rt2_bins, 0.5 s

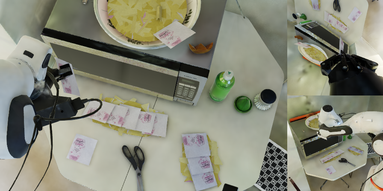R 592 126 444, 46 2 -89, -57 77 -27, 2. Camera 372 -212 1218, 31 14 -94, 38 -92 -2

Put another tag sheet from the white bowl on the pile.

0 92 125 84 133 136 114 254
